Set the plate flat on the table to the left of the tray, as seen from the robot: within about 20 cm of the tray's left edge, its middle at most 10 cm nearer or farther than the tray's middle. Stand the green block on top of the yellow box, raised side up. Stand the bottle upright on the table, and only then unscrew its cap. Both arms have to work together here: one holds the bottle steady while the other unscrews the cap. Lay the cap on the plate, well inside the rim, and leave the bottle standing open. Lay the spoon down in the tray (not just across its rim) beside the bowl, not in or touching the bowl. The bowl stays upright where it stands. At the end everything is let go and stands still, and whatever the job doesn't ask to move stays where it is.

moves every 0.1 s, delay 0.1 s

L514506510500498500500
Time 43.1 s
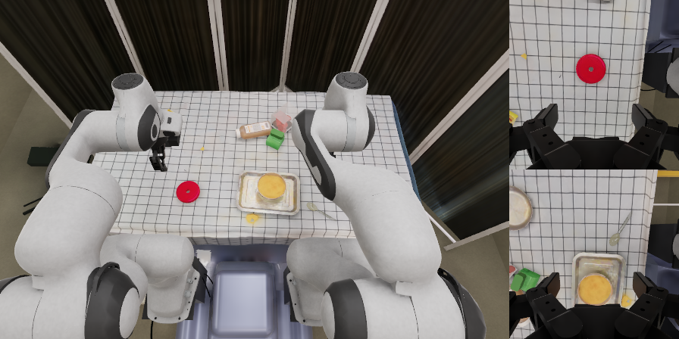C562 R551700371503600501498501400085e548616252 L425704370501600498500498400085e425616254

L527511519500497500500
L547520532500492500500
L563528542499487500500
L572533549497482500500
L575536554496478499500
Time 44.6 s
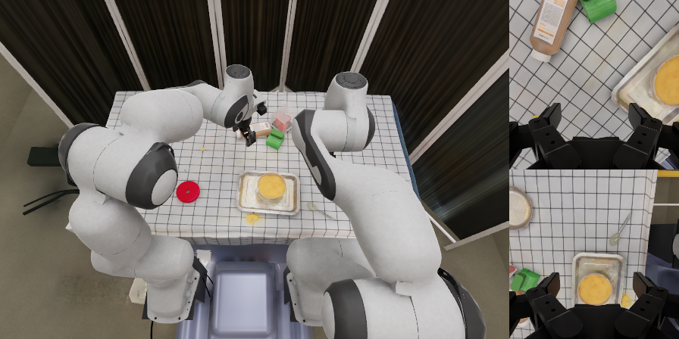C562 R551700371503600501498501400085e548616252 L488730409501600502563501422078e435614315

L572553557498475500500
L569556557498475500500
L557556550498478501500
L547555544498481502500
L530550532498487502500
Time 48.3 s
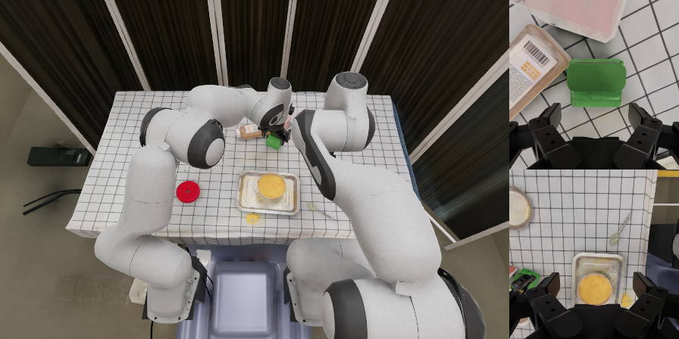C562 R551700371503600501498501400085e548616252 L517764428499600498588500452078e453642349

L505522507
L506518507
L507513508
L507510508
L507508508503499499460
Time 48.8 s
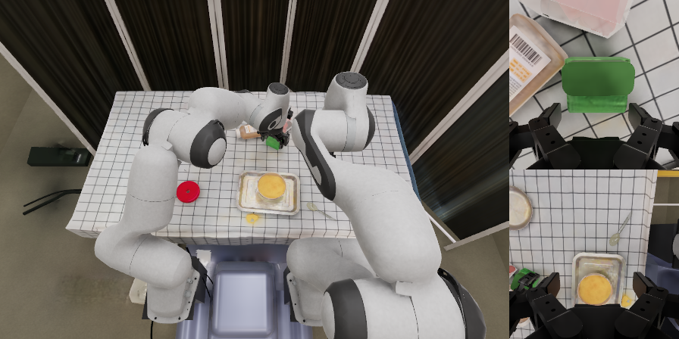C562 R551700371503600501498501400085e548616252 L517769427499600498588500452078e453644350

L506508508503499499460
L506508508502499499460
L506508508502499499460
L505508508502499499460
L505508507502499499460
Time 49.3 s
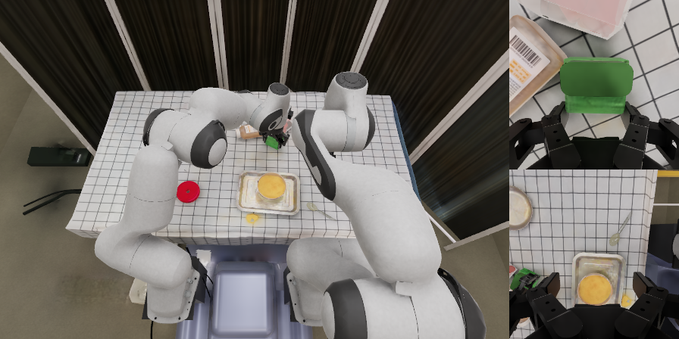C562 R551700371503600501498501400085e548616252 L517769428499600498588500452060e454644350

L505508507502499499460
L505508507
L505508507
L504508506
L505492504
L505476502
L496453499
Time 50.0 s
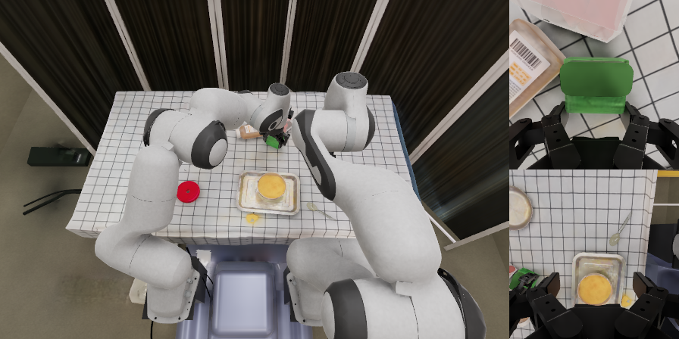C562 R551700371503600501498501400085e548616252 L518769429499600500588500453060e454644350

L485431495
L456430495
L429438494497501500490
L407456494496503500490
L396471494496504500490
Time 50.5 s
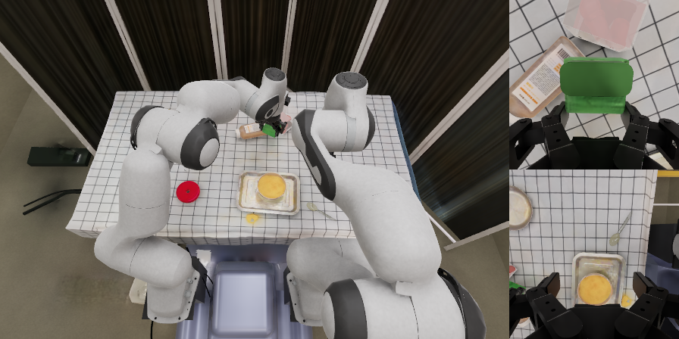C562 R551700371503600501498501400085e548616252 L510751433500600504589502454060e449635345

L395482493496504499490
L400487493496505499490
L405489494497505498490
L409490496498505498490
L411492498499505497490
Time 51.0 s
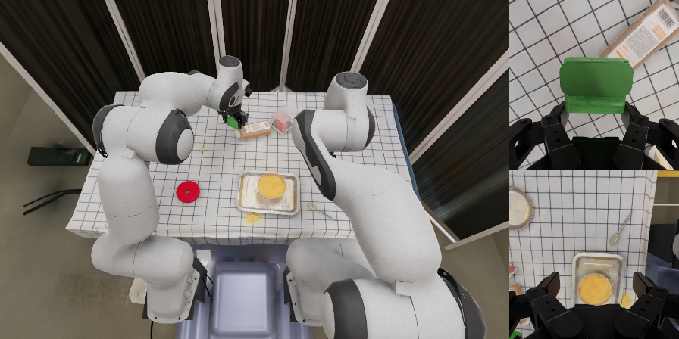C562 R551700371503600501498501400085e548616252 L471747439498600501587502452060e435627341

L411493500499505497490
R505517493500503499500 L412495501499506497490
R509535485499506497500 L412497502499506497490
R516560475498513494460 L413500503500505497490
R521579468498518491460 L414502506500505497490
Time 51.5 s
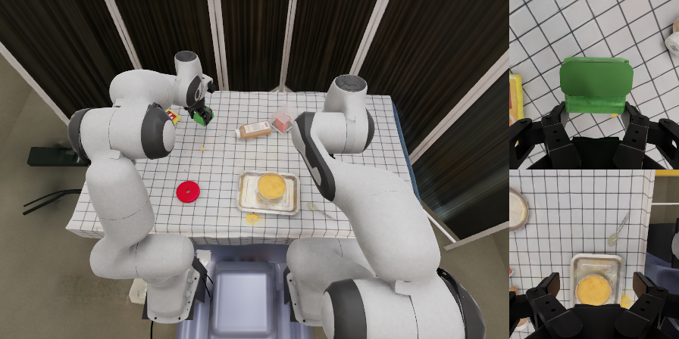C562 R552704369503600499496499400083e548616252 L435747443497600500586502448060e425626340

R524590464497521489460 L416506509500505497490
R525594463497522488460 L416510513500505496490
R524596465496523488465 L421516516500505496490
R523596468495523489474 L425521517499505496490
R518588475494523490483 L441526516499505496490
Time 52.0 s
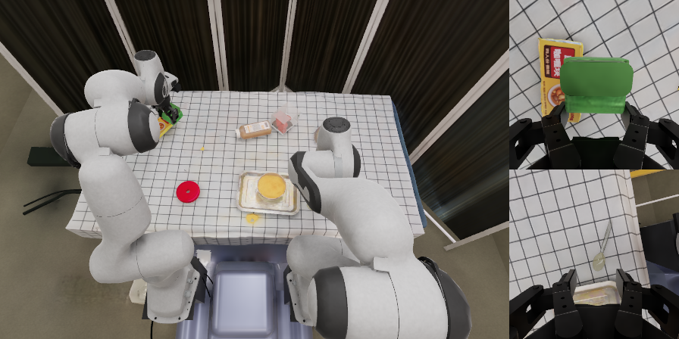C562 R559734357513599492470496405043e543614259 L400749447497600501584503446060e415629343

R513581481493522491492 L456528515499504496490
R507566490494516494500 L478527512500503496490
R501555497496511497500 L493526510500503496490
R498537501497507500500 L502520508500503496490
R497522505499504501500 L504515506501502496490
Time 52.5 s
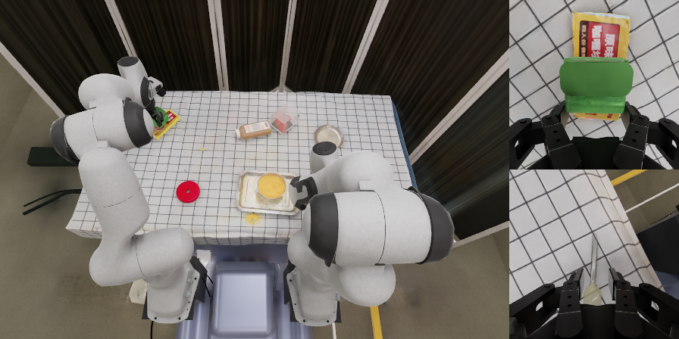C562 R564759349520596482450494414030e543609285 L385759450497600499583502444060e409637349

R497511506 L504510506501502497490
R499506506 L503506505501502497490
R499503505 L503503504501502497490
R500503503 L503500504501502497490
R499503502 L503499504501502497490
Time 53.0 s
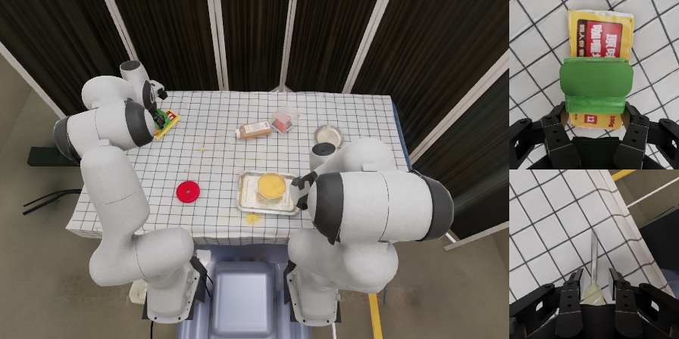C562 R564762350519596481448493415030e545608293 L386763450497600499583502444060e408639351

R500503501 L503499503500502497490
R500502500 L503499503500502497490
L502500503500501497490
hold
hold
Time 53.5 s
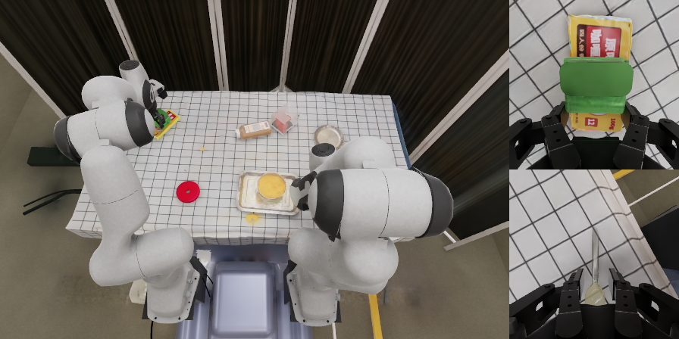C562 R564763350519596481448494415030e546609294 L386763451499600500582501443060e408640351

hold
L500499498
L500499497
L500499498
L500499498
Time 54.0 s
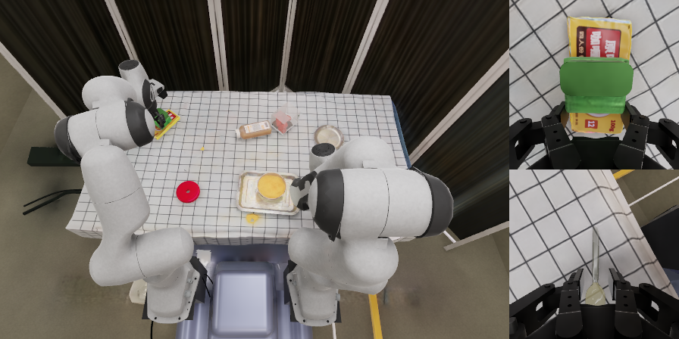C562 R564763350519596481448494415030e546609294 L386763451500600500582500442060e408640352

hold
hold
hold
hold
R500508499 L501499499500500500525
R499516499 L501499499500500500525
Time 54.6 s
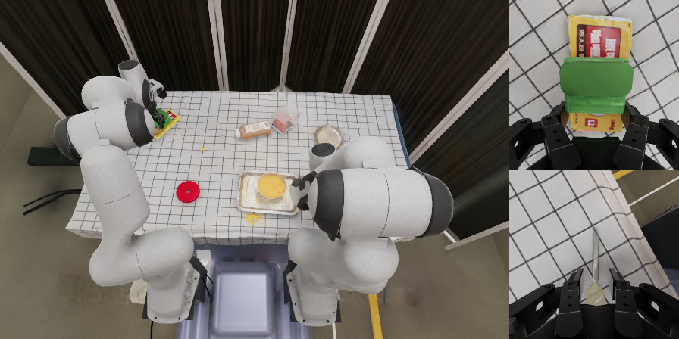C562 R564763350519596481448494415030e546609295 L386763451500600500582500443060e408640352

R499519499 L500498499500500500525
R497521498499502501500 L500498499500500500519
R497519498 L500485499500500500510
R497515501 L500473499
R498511502 L500453499
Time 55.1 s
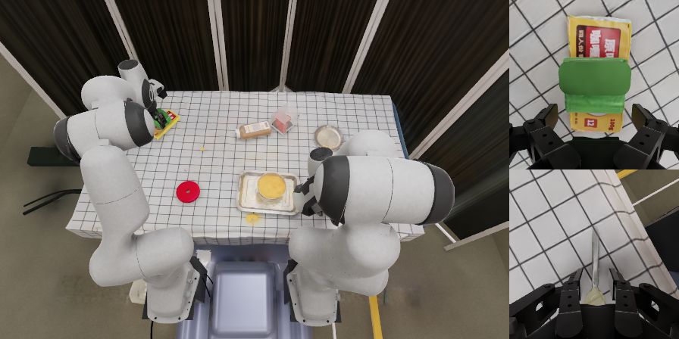C562 R564768350520596482448494415030e549609301 L386763451500600500582499443085e408639351

R498509502 L500436499
R498507502 L501433498
R498507502 L501436496
R499506502 L501458495
R499506501 L501479495
